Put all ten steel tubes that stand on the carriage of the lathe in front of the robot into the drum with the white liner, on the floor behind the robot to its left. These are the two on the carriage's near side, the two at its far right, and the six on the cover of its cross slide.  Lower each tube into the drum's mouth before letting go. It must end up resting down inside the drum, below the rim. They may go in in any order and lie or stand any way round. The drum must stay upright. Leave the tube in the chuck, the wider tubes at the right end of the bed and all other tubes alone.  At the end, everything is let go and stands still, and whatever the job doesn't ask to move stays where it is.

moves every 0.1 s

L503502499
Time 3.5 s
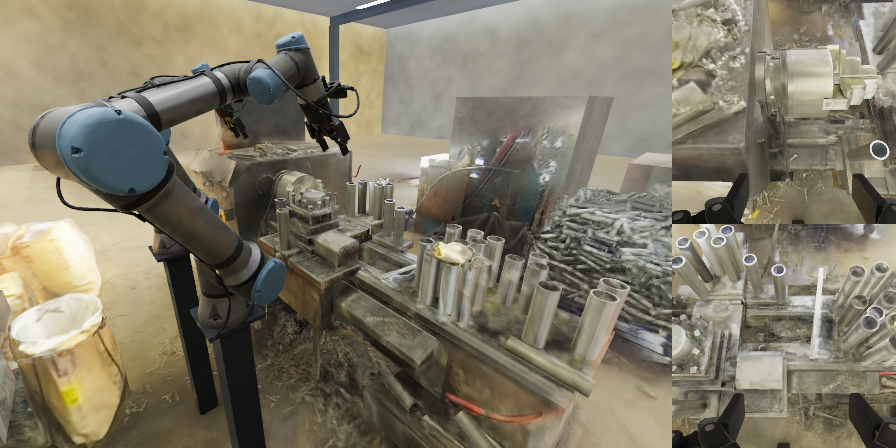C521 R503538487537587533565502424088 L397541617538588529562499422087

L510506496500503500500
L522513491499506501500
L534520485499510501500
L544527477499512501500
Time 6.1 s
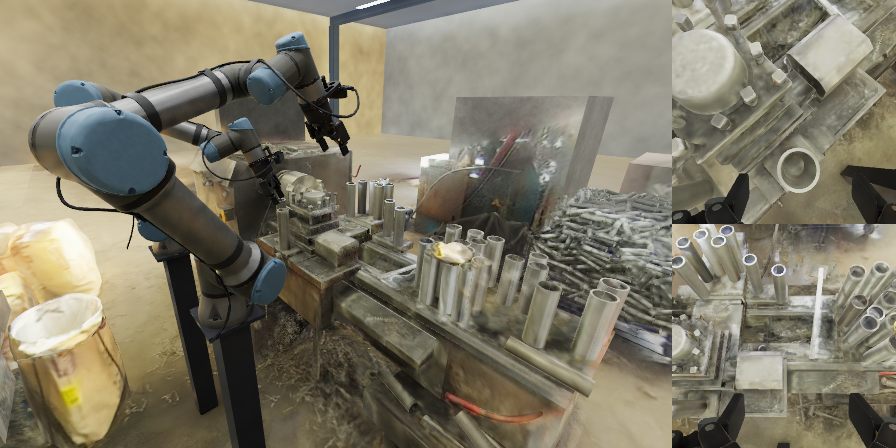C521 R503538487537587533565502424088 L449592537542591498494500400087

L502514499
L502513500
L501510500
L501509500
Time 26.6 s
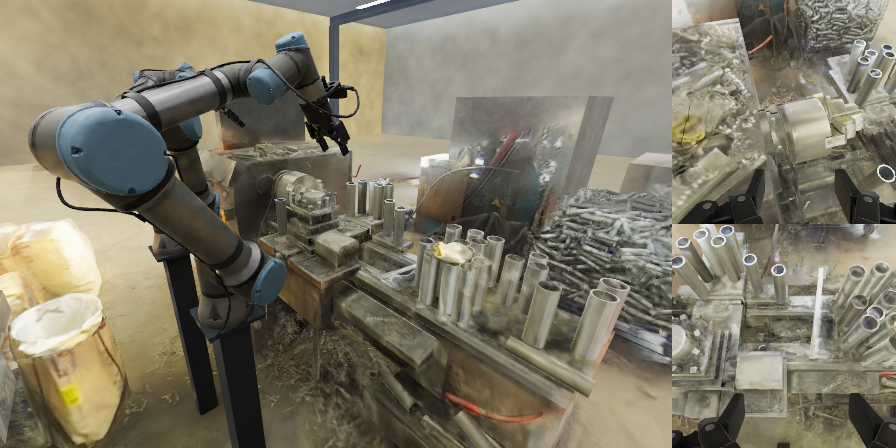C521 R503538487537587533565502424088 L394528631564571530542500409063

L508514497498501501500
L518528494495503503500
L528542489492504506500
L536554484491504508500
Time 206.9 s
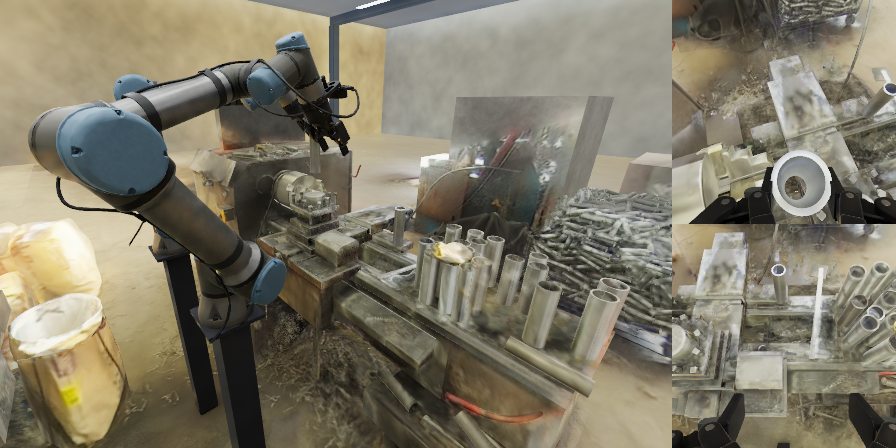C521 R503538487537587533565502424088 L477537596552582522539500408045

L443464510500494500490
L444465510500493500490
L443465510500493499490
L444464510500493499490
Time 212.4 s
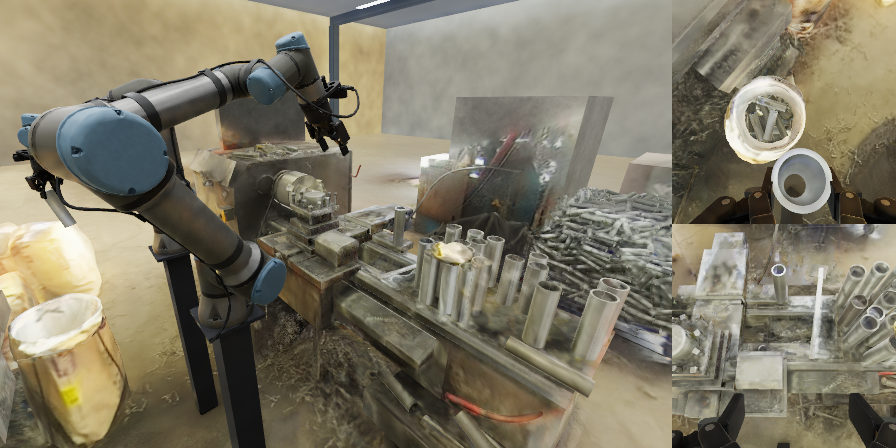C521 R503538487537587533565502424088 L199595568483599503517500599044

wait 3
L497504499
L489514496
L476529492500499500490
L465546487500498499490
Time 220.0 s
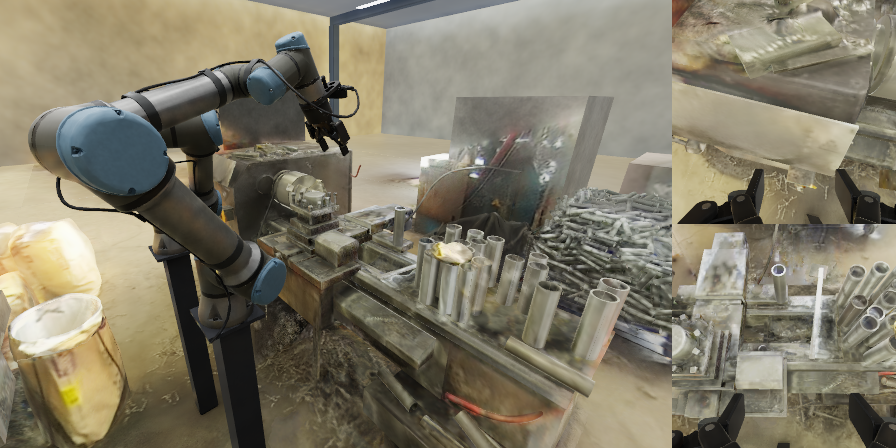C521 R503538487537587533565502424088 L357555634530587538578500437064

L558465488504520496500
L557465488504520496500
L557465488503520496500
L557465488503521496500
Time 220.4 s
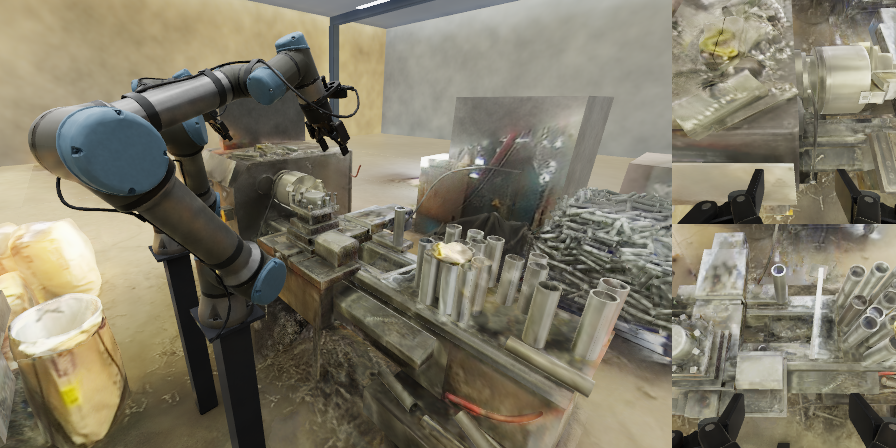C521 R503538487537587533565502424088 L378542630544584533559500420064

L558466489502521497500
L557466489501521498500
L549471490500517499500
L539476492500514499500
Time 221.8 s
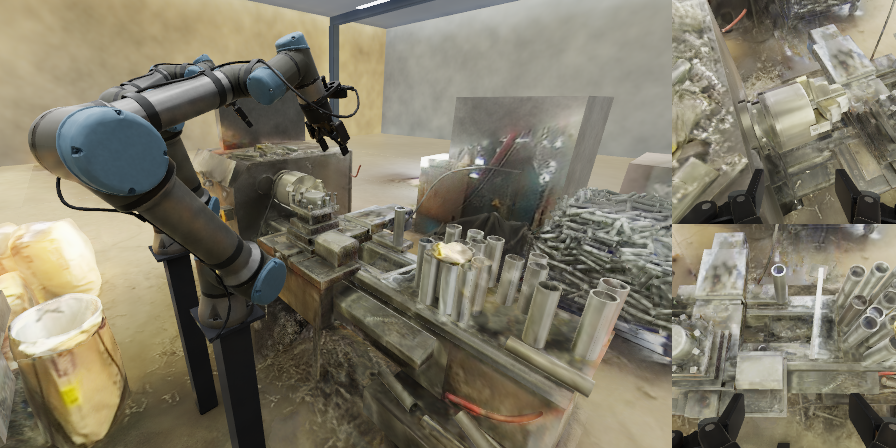C521 R503538487537587533565502424088 L406528629553583518532500405064

L548504529499505503500
L565509532500506503500
L585515531500506503500
L604522524501507502500
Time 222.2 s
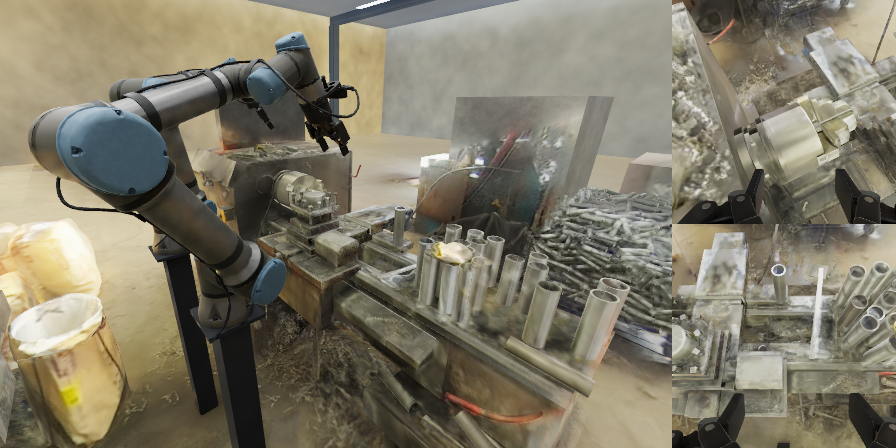C521 R503538487537587533565502424088 L431532640552584514525501403064

L623530513501507501500
L639539496501507500500
L651548476501507499500
L599534477501504499500
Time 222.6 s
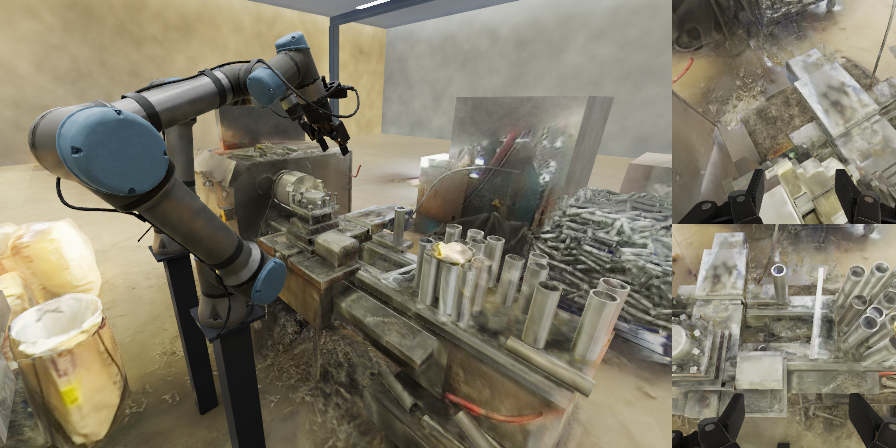C521 R503538487537587533565502424088 L480546637553584511516503401064

L600539463501504499500
L613548443501504498500
L600543447500504498500
L591546435500504497500
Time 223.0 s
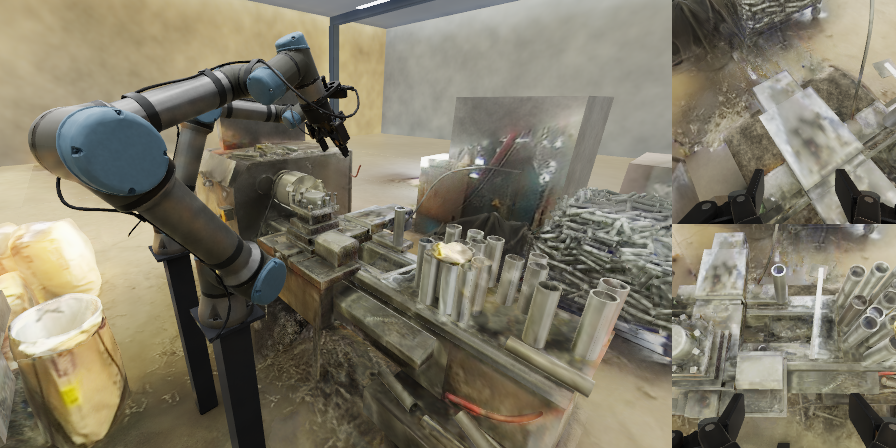C521 R503538487537587533565502424088 L516560620556583509512503401064

L594552417500504496500
L582547424500504497500
L567545423499503497500
L565548412499503496500
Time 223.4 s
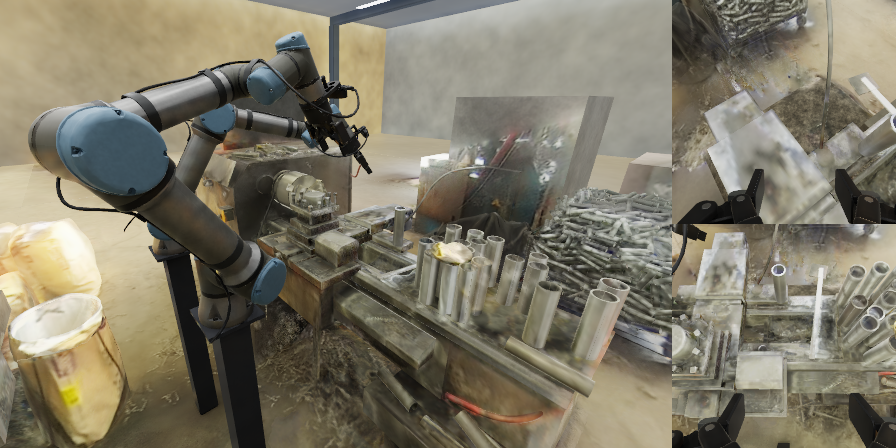C521 R503538487537587533565502424088 L545577592560580506507502400064

L556542421499503497500
L541538430499502497500
L534535432499502497500
L537541419499503497500
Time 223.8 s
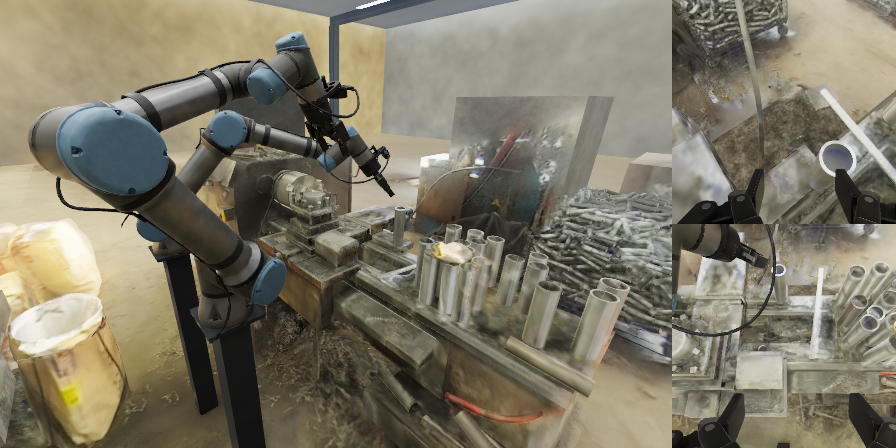C521 R503538487537587533565502424088 L562592562563577503504500400064

L520525451
L509511479
L502503495
hold
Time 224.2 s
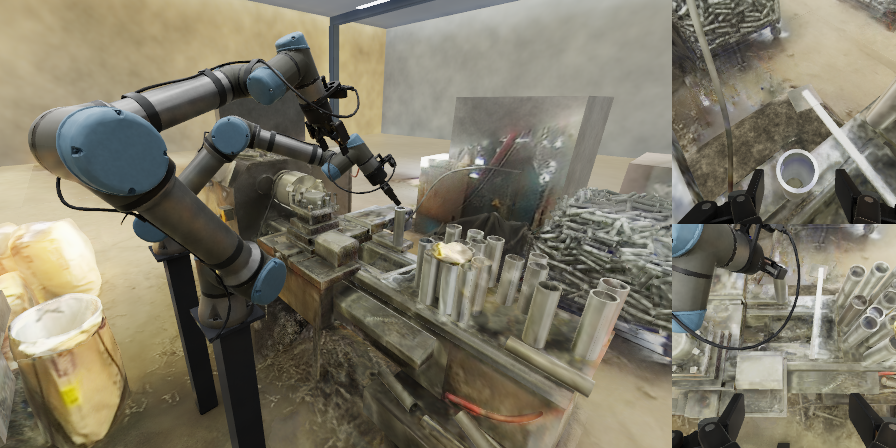C521 R503538487537587533565502424088 L566597554564577502503500400064

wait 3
L501506500
L503510500
L504512500
L504511500
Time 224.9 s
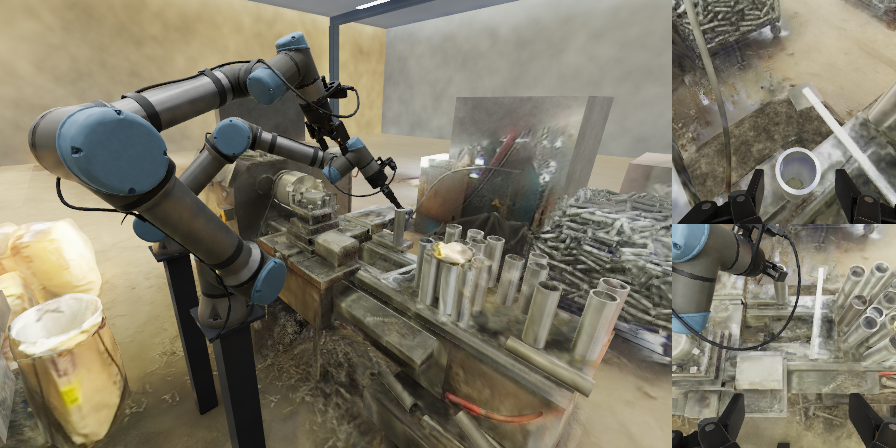C521 R503538487537587533565502424088 L566600554564577502503500400064

L504509500
L504508500
L504507500
L503506500
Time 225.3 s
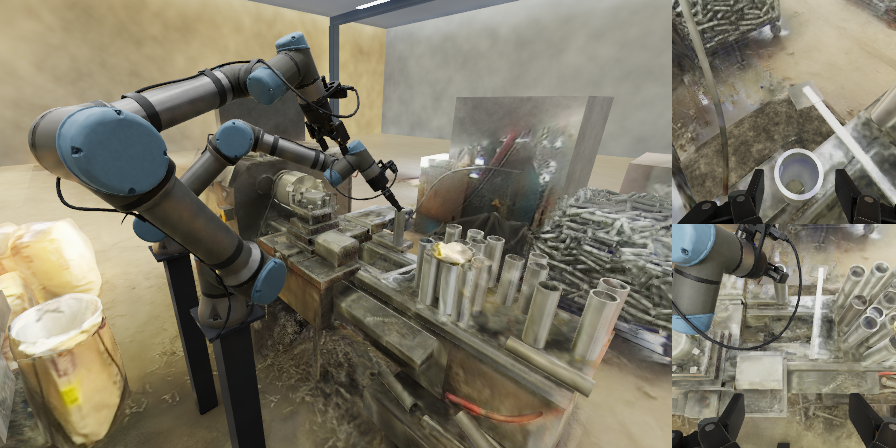C521 R503538487537587533565502424088 L568603554564577502503500400064

L503506500
L502505500
L502505500
L502504500
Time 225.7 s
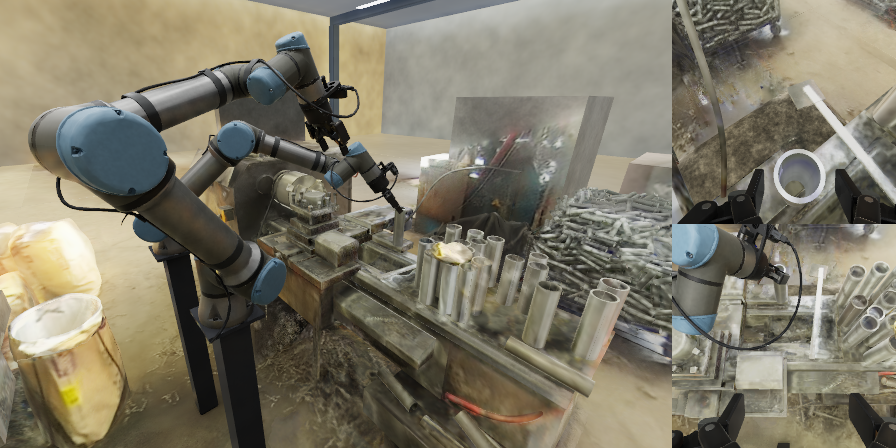C521 R503538487537587533565502424088 L568605554564577502503500400064

L502505500
L502504500
L502503500
L502503500
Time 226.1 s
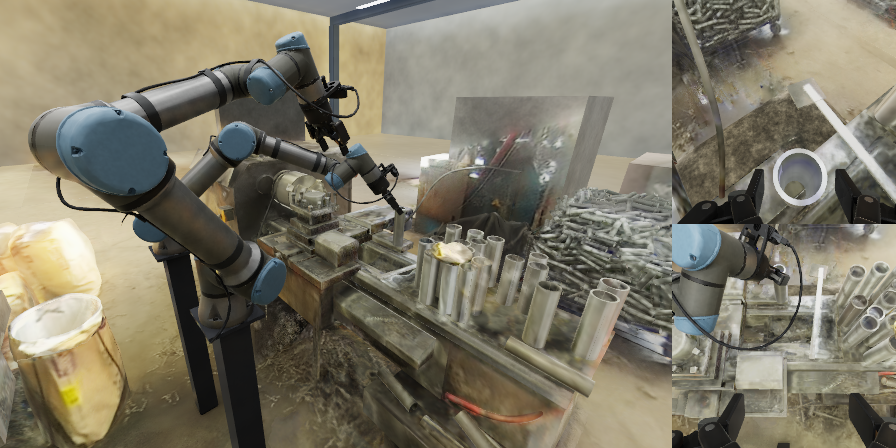C521 R503538487537587533565502424088 L569606554564577502503500400064

L502503500
L501503500
L501502500
L501502500
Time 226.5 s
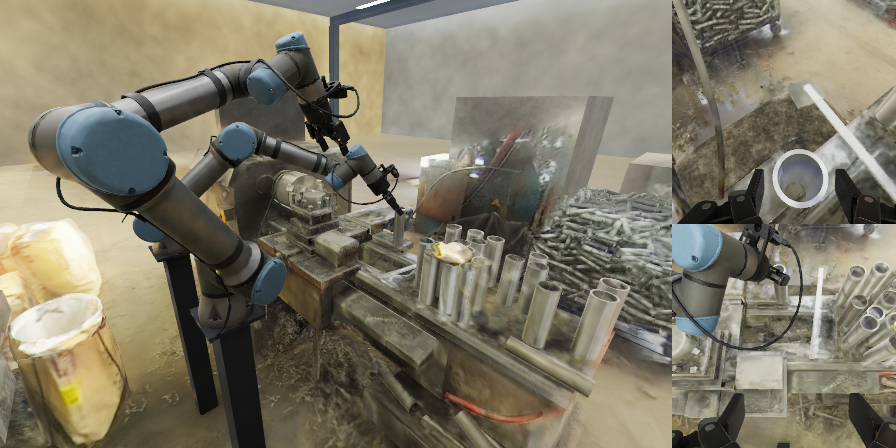C521 R503538487537587533565502424088 L569607554564577502503500400064

L501503500
L502503500
L502503500
L502503500
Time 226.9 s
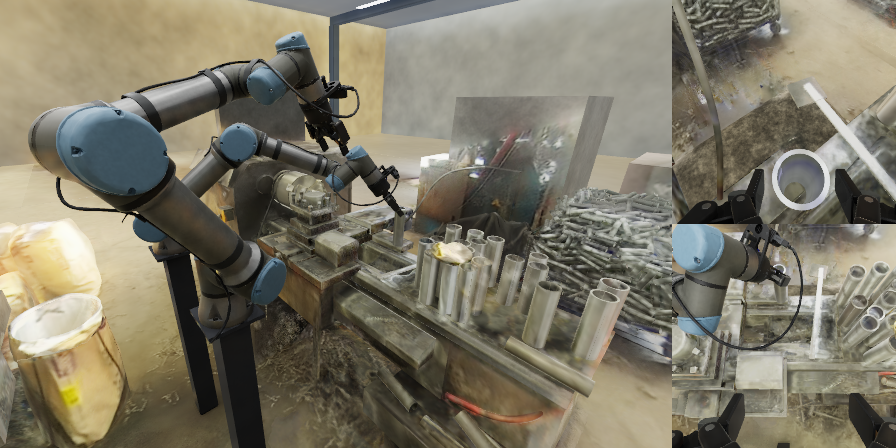C521 R503538487537587533565502424088 L569608554564577502503500400064

L501502500
hold
hold
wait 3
L500500500500500499460
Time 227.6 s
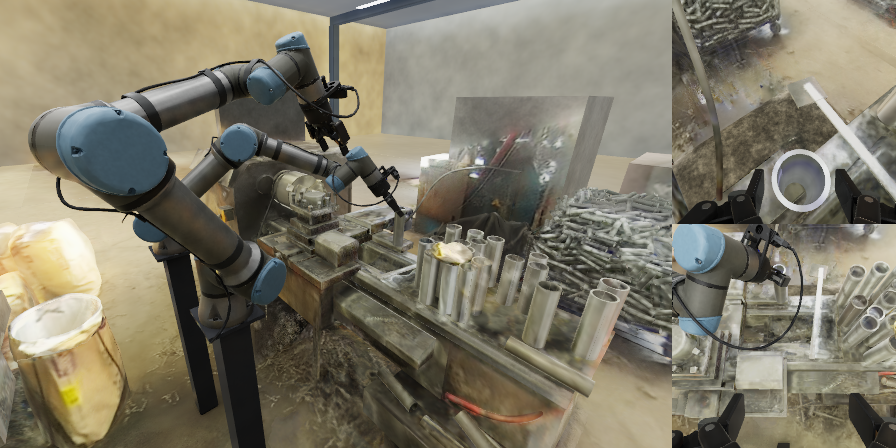C521 R503538487537587533565502424088 L570608554564577502503500400063

L500500500500500499460
L500500500500500500460
L500499500500500500460
L500499500500500500460
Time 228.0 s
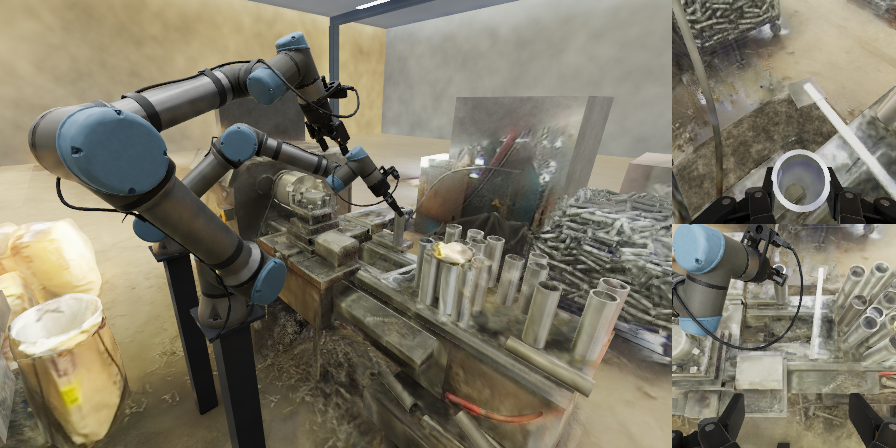C521 R503538487537587533565502424088 L570608554564577502503500400044

L500499500500500500460
L500495500500500500460
L500491500
L500476500
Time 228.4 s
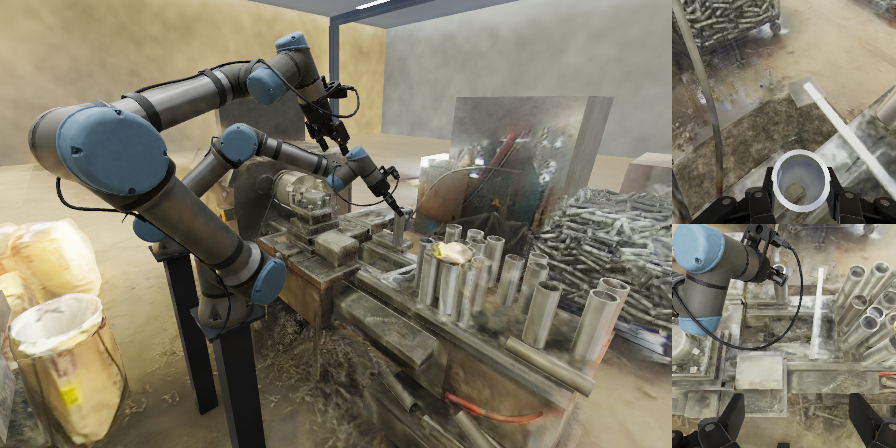C521 R503538487537587533565502424088 L569608554563577502503500400044

L501461500
L499443501
L497435501
L483433506500499499490
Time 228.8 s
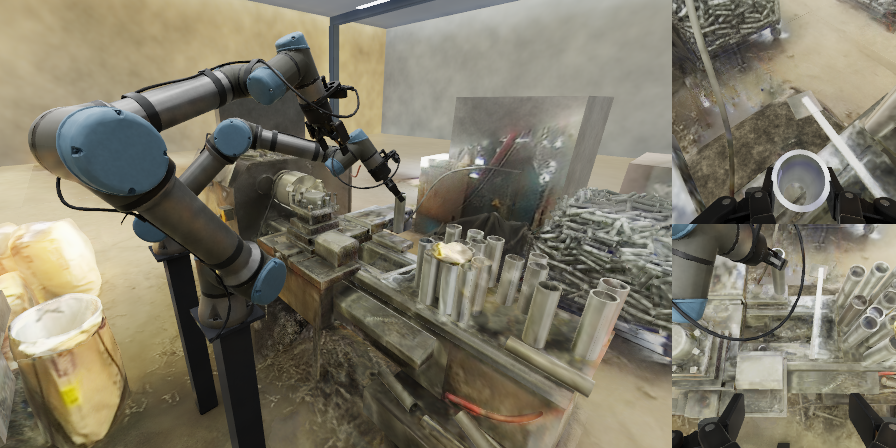C521 R503538487537587533565502424088 L568590554563577502503500400044

L471438511500498499490
L457448515500497499490
L453453516500497499490
L449457517500497499490
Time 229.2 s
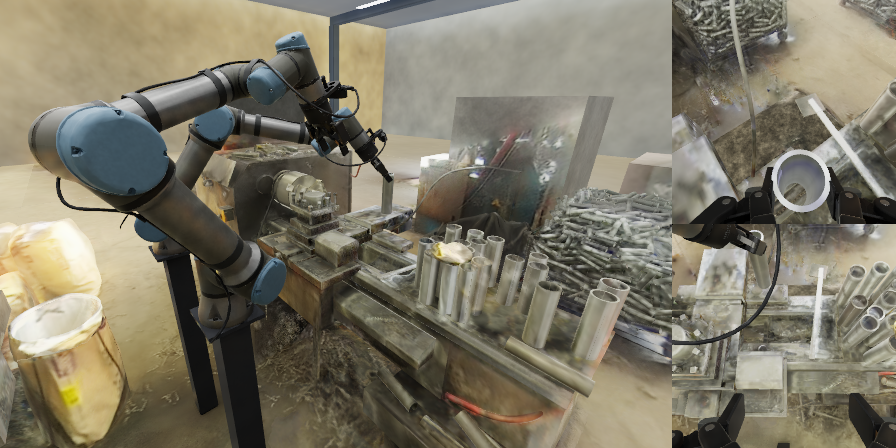C521 R503538487537587533565502424088 L554572559564577504506500400044

L448457518500496499490
L446460518500496500490
L446461518500495500490
L446462518500495500490
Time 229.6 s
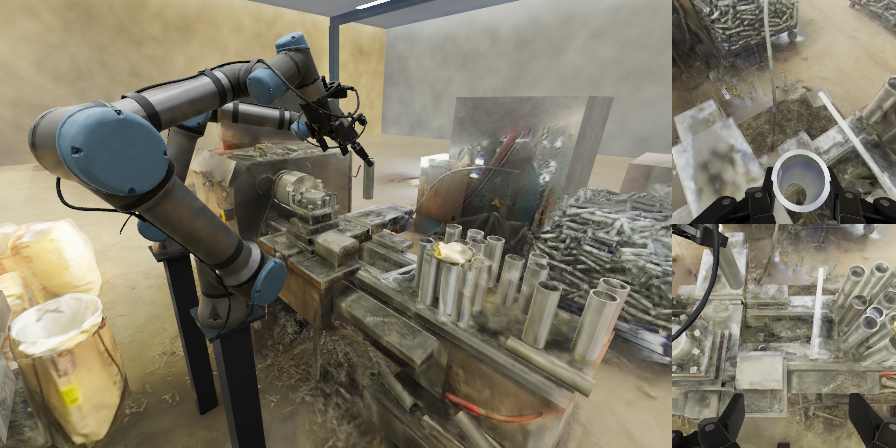C521 R503538487537587533565502424088 L534558566563577507512500401044

L446462518500495499490
L446462519500495499490
L446462518500495499490
L446462518501494500490
